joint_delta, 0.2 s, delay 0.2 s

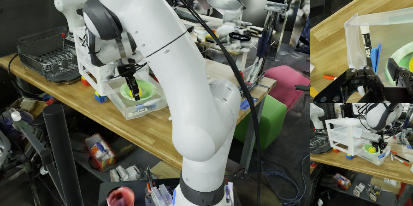R joints 58 36 -40 -111 14 132 86, 565 166 126, -5 -23 -97, 96 25 -11, 28. Camera -531 169 793, 84 -7 -54, -8 -100 0

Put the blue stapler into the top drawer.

R506545504502501528521501
